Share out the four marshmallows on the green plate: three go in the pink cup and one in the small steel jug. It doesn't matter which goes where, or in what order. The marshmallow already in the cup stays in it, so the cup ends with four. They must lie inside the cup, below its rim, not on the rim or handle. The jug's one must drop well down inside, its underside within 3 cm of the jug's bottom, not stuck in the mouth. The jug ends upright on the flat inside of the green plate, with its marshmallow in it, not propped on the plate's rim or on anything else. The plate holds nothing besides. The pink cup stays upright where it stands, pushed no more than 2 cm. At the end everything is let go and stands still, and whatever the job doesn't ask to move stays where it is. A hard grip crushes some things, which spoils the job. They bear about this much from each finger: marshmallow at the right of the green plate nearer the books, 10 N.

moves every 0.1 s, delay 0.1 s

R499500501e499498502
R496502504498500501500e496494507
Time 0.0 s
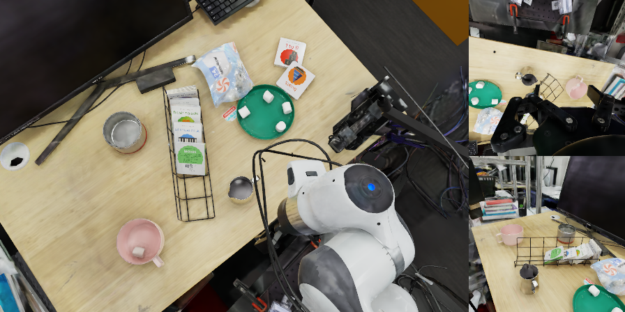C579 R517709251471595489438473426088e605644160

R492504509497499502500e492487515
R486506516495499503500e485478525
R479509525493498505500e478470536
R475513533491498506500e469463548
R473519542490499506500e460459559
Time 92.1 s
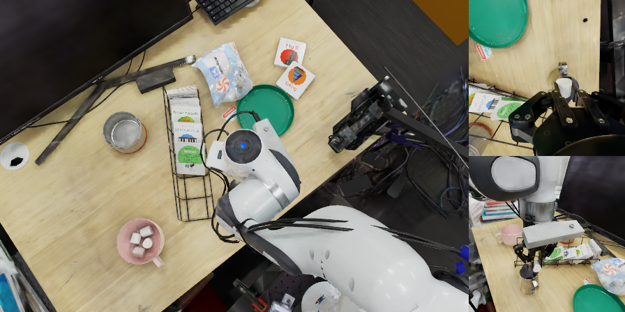C579 R507762285505600499547497412025e559625210

R489506480501493506500
R489505480501493505500
R489504481500494505500
R489502484500495505500
R490501487500495506500
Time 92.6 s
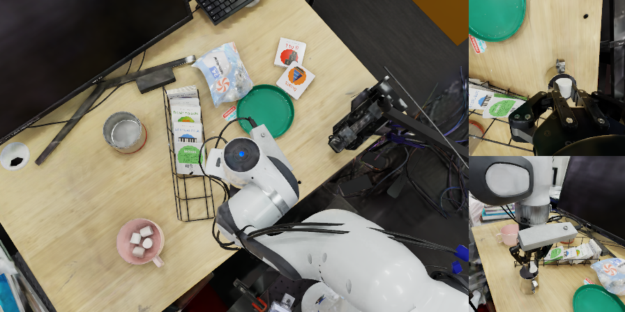C579 R506764282505600499550497414025e559625210

R491500488501496506500
R491500489501496506500
R492500489500497506500
R492500489500497505500
R493499490500497505500
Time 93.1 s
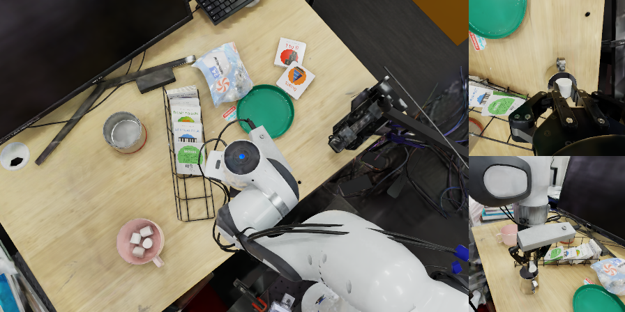C579 R505764281503600500552499415025e560624210

R494499492500498504500
R497499495
R499499498
hold
R501501502
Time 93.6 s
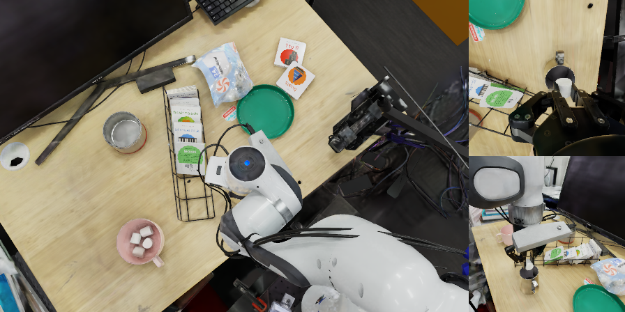C579 R503764278499600500554501416025e563624209

R501501503
R501501503
R501501503
R501501503
R501501503
R501501503
R501501503
R501501503
R501501502
R500501502
hold
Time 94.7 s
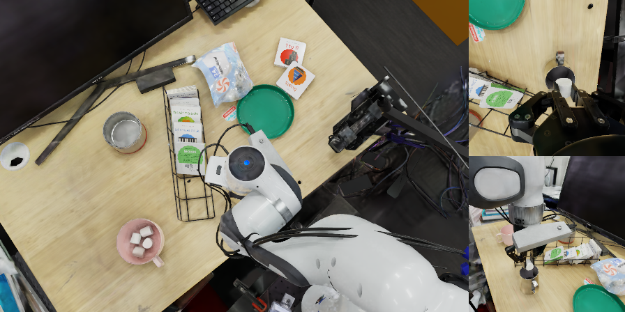C579 R503764279500600500554500416025e563624210

hold
hold
hold
hold
R500507499
R499516499
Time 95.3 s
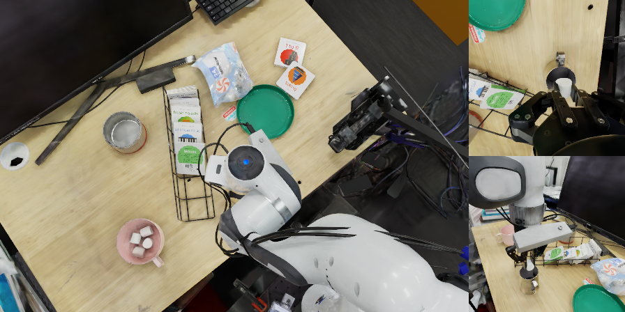C579 R503764279499600500553500415025e561624210

R500521498
R501524498
R501519497
R501517497
R500514497
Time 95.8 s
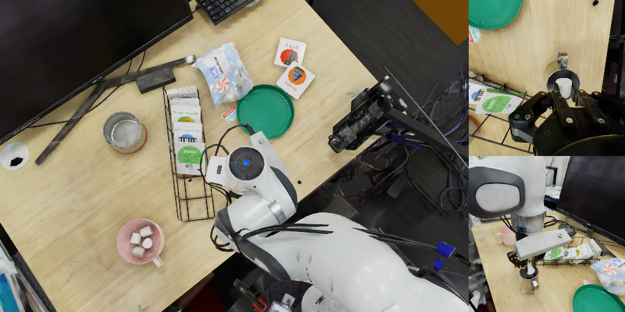C579 R503770280500600500553500415025e554625211

R500513497
R500510497
R500510497
R500510496
R499511496
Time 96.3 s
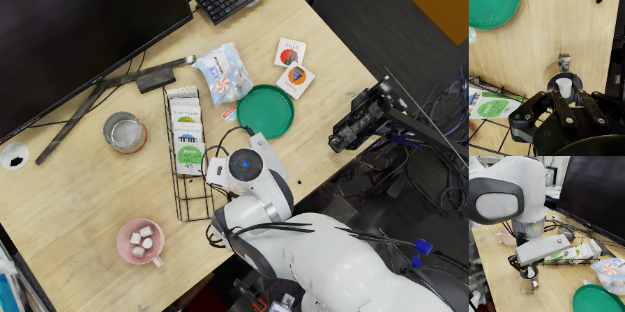C579 R503774280499600500553500415025e549626212

R499510496
R499507496
R499505496
R498502496
R498501496
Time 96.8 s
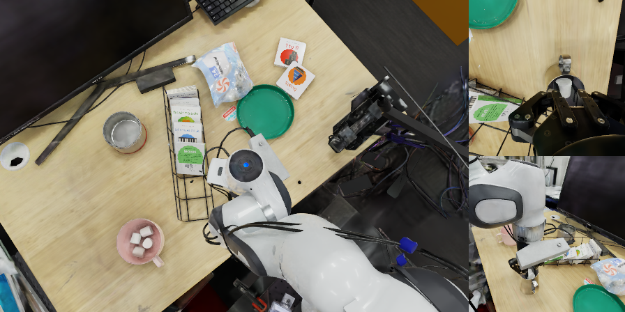C579 R504776280500600500553500415025e545627212

R497501496
R498501496
R499501496
R500501497
R501500498
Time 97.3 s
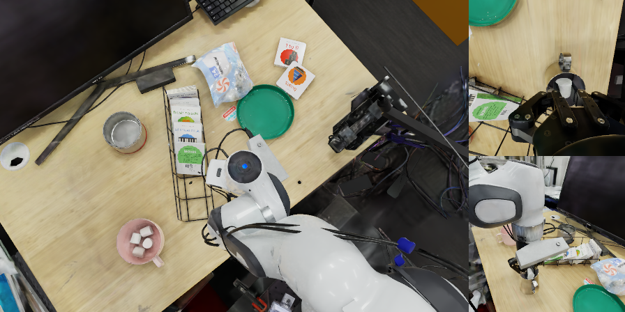C579 R503776279500600500554500416025e545627212

hold
hold
hold
hold
R500499500500500500505
R500499500500500500505
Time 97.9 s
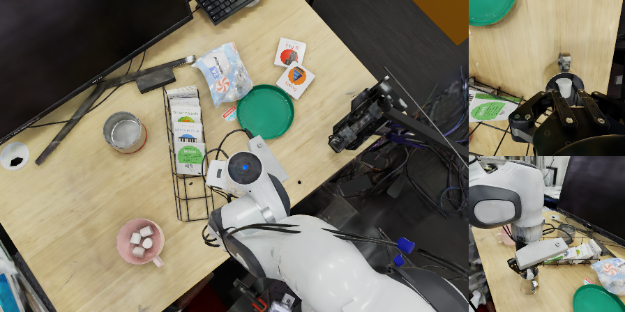C579 R503777279500600500554500416027e545627212

hold
hold
hold
hold
hold
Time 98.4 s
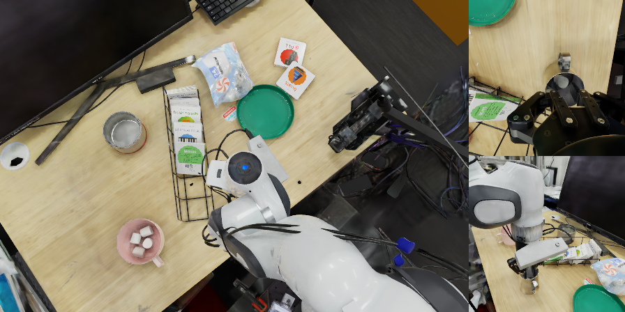C579 R503777279500600500554500416030e545627212

hold
hold
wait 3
R500491499
R500483499
R500476498
